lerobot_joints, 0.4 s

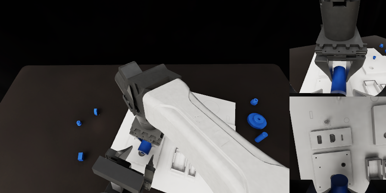R joints 30 121 109 -70 12 54, 361 -39 95, 22 -10 -97, -42 -91 0, 29. L joints -50 98 29 60 -26 -4, 327 -23 88, 91 -39 -14, -40 -92 0, 61. Camera 175 -36 559, 59 0 -80, 0 -100 -1
{"right_j1.pos": 30.2, "right_j2.pos": 121.2, "right_j3.pos": 108.8, "right_j4.pos": -69.7, "right_j5.pos": 11.6, "right_j6.pos": 54.1, "right_grip.pos": 40, "left_j1.pos": -49.7, "left_j2.pos": 97.5, "left_j3.pos": 29.2, "left_j4.pos": 59.5, "left_j5.pos": -25.6, "left_j6.pos": -3.9, "left_grip.pos": 82}

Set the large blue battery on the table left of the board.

{"right_j1.pos": 30.2, "right_j2.pos": 121.2, "right_j3.pos": 108.8, "right_j4.pos": -69.7, "right_j5.pos": 11.6, "right_j6.pos": 54.1, "right_grip.pos": 0, "left_j1.pos": -48.4, "left_j2.pos": 100.7, "left_j3.pos": 32.0, "left_j4.pos": 60.1, "left_j5.pos": -23.5, "left_j6.pos": -3.6, "left_grip.pos": 82}
